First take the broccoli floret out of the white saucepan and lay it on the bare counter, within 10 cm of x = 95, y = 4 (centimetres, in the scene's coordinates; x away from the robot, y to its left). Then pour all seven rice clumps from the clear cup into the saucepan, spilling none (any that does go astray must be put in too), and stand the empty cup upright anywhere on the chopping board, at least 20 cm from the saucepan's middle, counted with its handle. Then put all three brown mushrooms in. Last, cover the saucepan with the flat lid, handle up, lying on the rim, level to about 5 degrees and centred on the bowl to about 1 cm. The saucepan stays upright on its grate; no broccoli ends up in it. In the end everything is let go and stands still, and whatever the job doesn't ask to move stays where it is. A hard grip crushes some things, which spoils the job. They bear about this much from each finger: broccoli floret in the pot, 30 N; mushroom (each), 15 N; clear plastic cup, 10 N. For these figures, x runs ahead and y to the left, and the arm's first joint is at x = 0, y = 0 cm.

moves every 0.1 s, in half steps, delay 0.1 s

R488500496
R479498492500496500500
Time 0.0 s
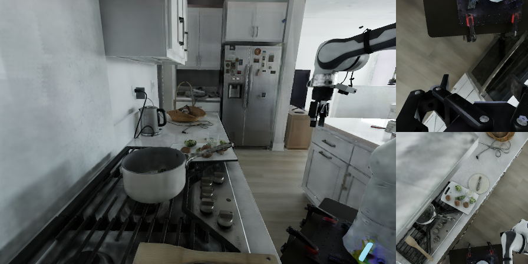C518 R625559449497599485422488439087e663481345

R438496477503490500500
R398492462504484501500
R356490446507478500500
R333488434509476502500
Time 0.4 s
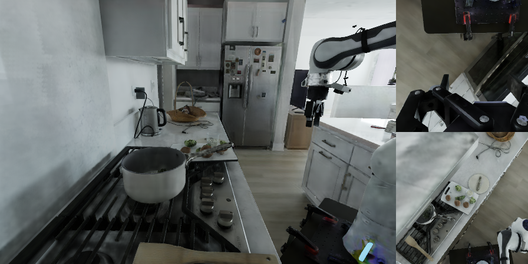C518 R614557446499599486427489432087e663481346

R321488430510476503500
R321490430512476504500
R324490432510476503500
R327492438510476503500
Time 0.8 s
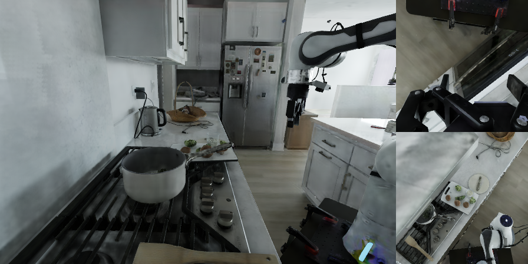C518 R587555435500600491439493421087e663480349

R325490441508476503500
R318488443508476503500
R314486445506474502500
R309484446507474500500
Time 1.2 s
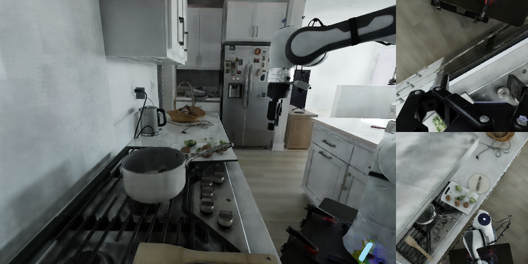C518 R562554424500600497451497413087e657478354

R309486446504476501500
R310490447504476501500
R310498447500478500500
R312506448500480500500
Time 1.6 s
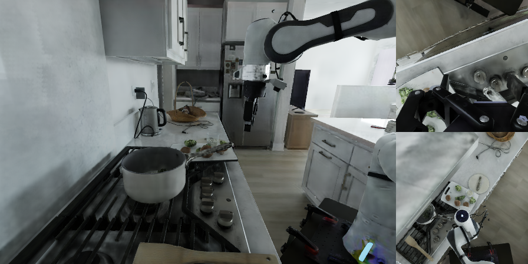C518 R537552415500600501465501406087e644474362

R312512448498480499500
R311516450498482499500
R314518452498482499500
R314518455500482500500
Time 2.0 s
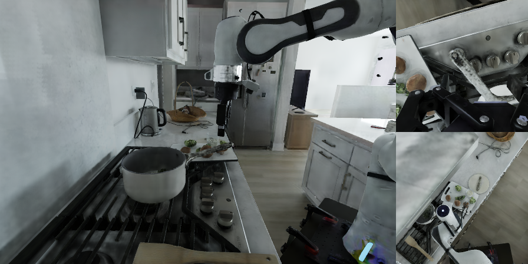C518 R512554405500600499476499403087e626475371

R314518455500482500500
R313518454501482498500
R311518450501482498500
R312518448500482497500
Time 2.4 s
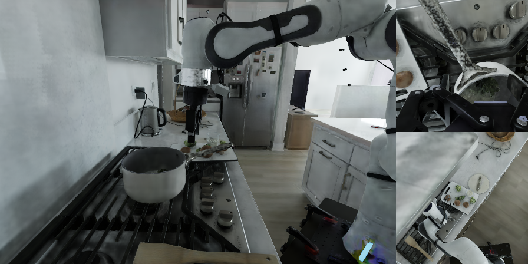C518 R487557397498600500487500401087e606481378

R324518452500484497500
R336516459499484494500
R373512474499490494500
R406506486500494497500
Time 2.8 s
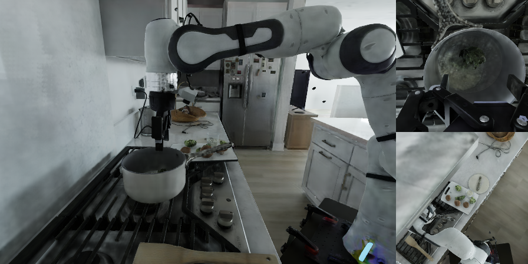C518 R464561388499600500498500400087e587493382

R442502497
R469494505
R488490506
R496488505
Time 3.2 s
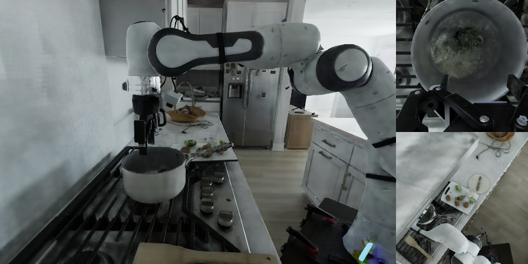C518 R457562388499600499498499400087e578501382

R500490503
R503494502
hold
hold
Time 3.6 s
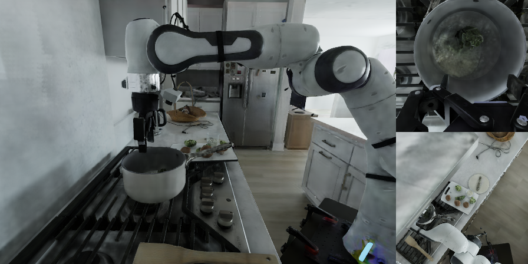C518 R457560388500600500498500400087e577502382

hold
hold
hold
hold
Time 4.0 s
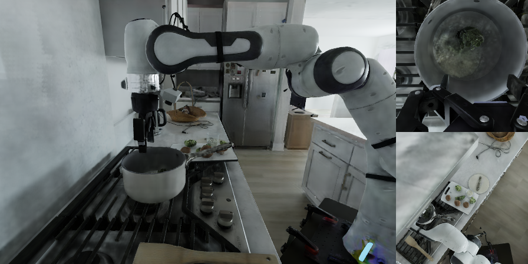C518 R457561388500600500498500400087e576503382

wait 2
R509504502500502500476
R516508502500502500476
R545524503500504500478
R574542505500508500489
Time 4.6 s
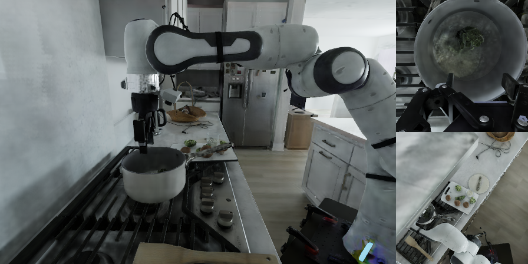C518 R458562388501600500499500400064e578501382

R582568506500508500500
R586588504500508500500
R571604498499508502500
R555616496498506503500
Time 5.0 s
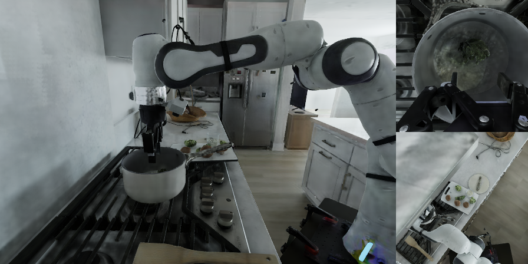C518 R464573389502600501497501400063e582497383

R541608495498506503500
R534594498498506503500
R526560502498506503500
R519536504498506506500
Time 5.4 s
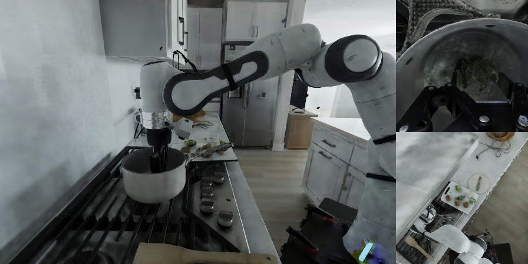C518 R468588388503600501497501400063e584496384

R512516507498506506500
R510506507498506506500
R511500506499506504483
R509498504499506504483
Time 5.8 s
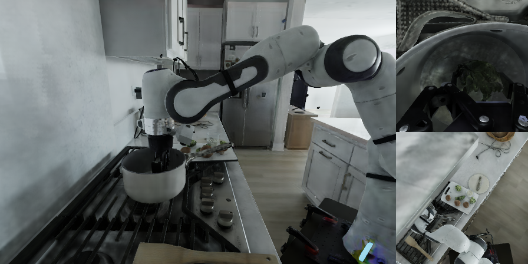C518 R468590388503600500497501400061e584496384

R509498504499506504485
R509498504499504504495
R510500503
R513500502
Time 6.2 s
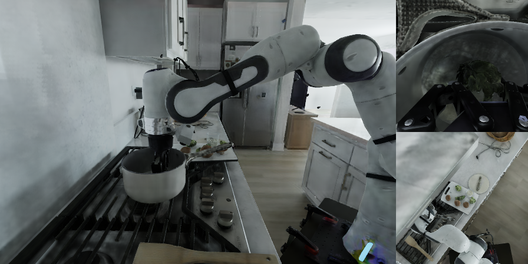C518 R468590389501600500495500400045e584495384

R513496499
R512494501
R506470499
R500446497
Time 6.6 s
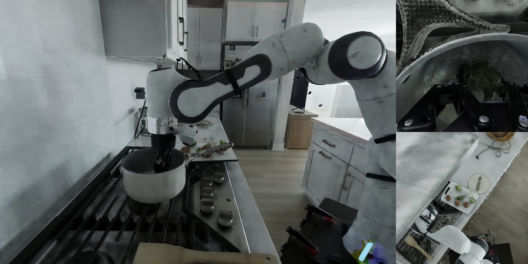C518 R470589389500600500494500400045e586493383

R500408497
R501378496
R500352497
R496340495
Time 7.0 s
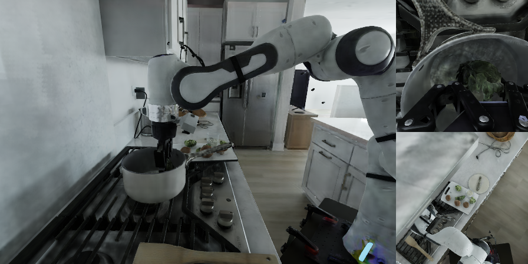C518 R470575390499600501493501400045e589491382

R496370492498496496500
R493404490496496495500
R492450491496494495500
R490482493496494495500
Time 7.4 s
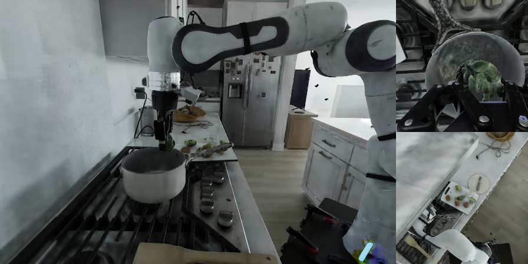C518 R471557390498600502492501400045e592489381

R490498493496494495500
R490502493495494494500
R490502493495494494500
R490502493496494495500
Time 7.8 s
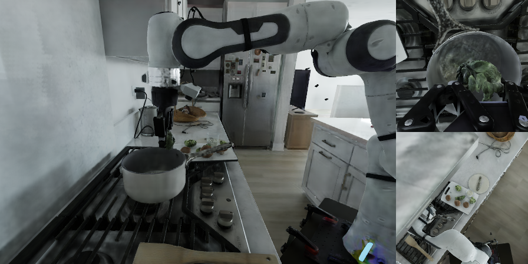C518 R471557389499600501492501400045e591489381

R485500497498494496500
R482494497
R484488501
R488484503
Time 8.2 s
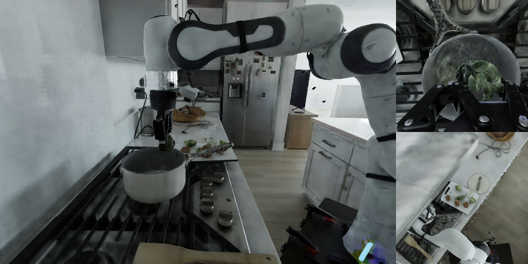C518 R470559388502600499494499400045e589491381

R494486505
R499490504
R502496504
R503502502
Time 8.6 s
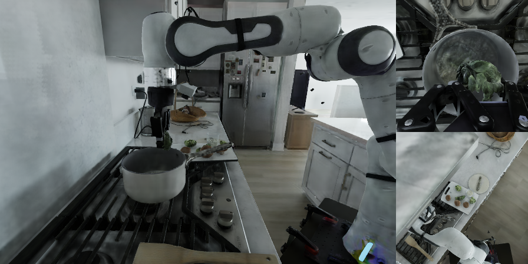C518 R469556388501600499495499400045e588491381

R503504502
R503504502
R503504502
R504504501
R504504501
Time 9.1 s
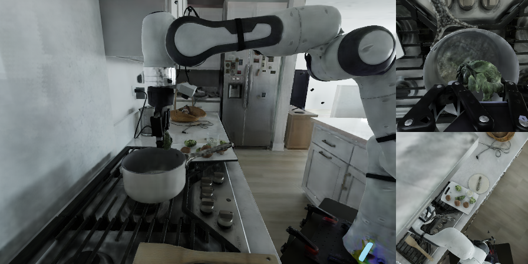C518 R469557389501600500495500400045e588491381

R504502501
R503502500
hold
hold
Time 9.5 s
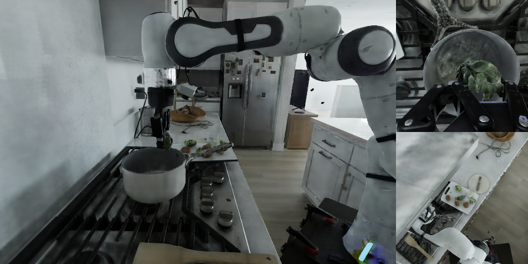C518 R469557389501600500495500400045e588491382

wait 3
R502498511500504503500
R500498520502504504500
R501498566506514509500
R501498607509522514500
R505496648513530519500
R509496670513534522500
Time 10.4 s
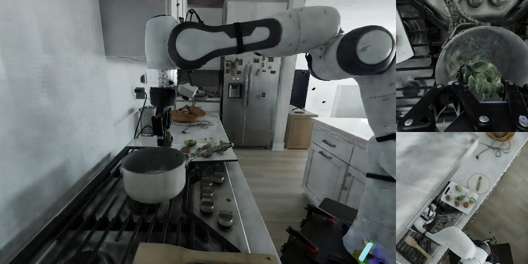C518 R468557400496600504488503401045e590490384

R512496680515538523500
R510498682517538525500
R510504679517538527500
R508510675517536527500
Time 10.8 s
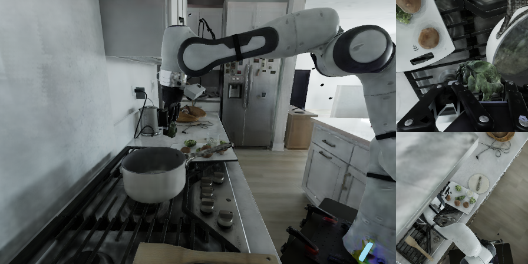C518 R469557429486598513469509405045e594489388

R506516674516534529500
R506518674515532531500
R506520678513532532500
R504522684513532532500
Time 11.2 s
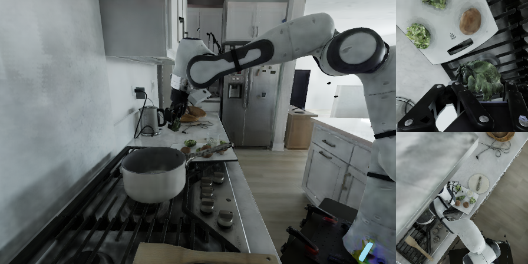C518 R470559456475594524453510412045e596489393

R499528683513530532500
R494532684513530532500
R491548677513526529500
R492560673511522528500
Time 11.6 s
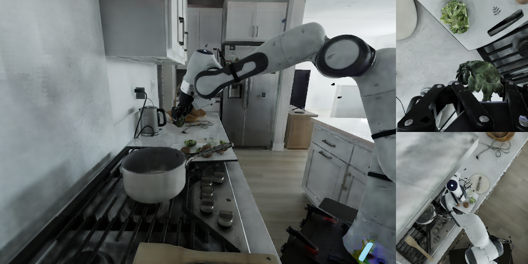C518 R473563483465587535439508421045e595492400

R491574664511516526500
R489582661508512523500
R487588657507510520500
R485590658507506520500
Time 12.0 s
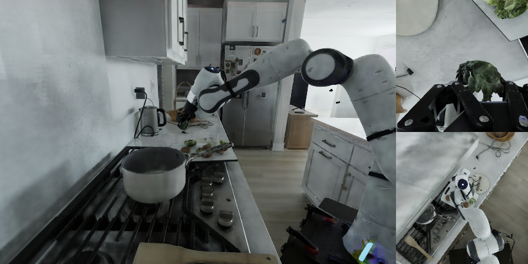C518 R476575505460581542432505426045e592501409

R482590653507504520500
R480590649507502520500
R469584619505500516500
R462578596505500514500
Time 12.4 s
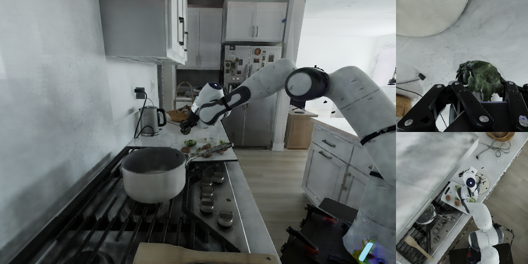C518 R477589525456577546430502429045e589513419

R453568567503498512500
R449560549503498510500
R457542535501498508500
R466528530502498507500
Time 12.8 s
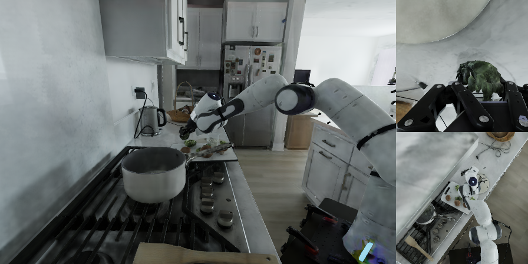C518 R474599531454576546430501429045e586525425

R475514524
R480504517
R485500514500498503540
R487500511500498503540
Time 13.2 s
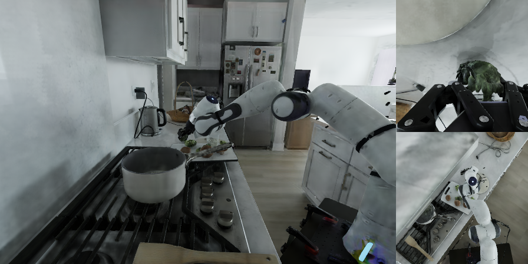C518 R472600533453575547430501429048e584530426

R488504509499498502539
R490506507499498502530
R491508506499498502520
R493506502500498500510
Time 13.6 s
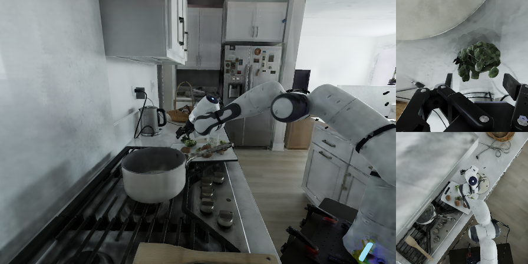C518 R471600534452574547430500429086e584531426

R496504502
hold
hold
R501496498
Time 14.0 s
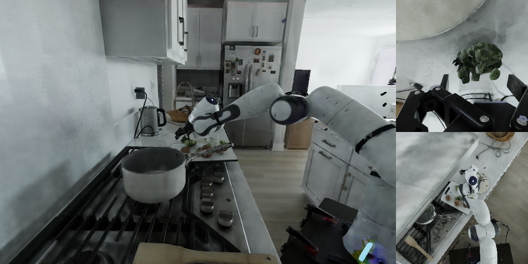C518 R470601534452574547431500428087e584533427

R502498497
R502500497
R502500497
R502500497
R504500498
R504500498
R504500498
R504500498
R504500498
R506492495
R512484491
R526448475
R542414459
